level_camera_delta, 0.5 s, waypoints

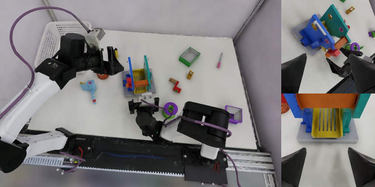R 18 763 364, -15 14 98, 99 -1 15, 84. L -100 569 421, 64 50 58, 77 -44 -47, 84. Camera 829, 1 89 46, 100 -1 0

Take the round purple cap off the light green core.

R501495494500501501501 L500500500500500500501
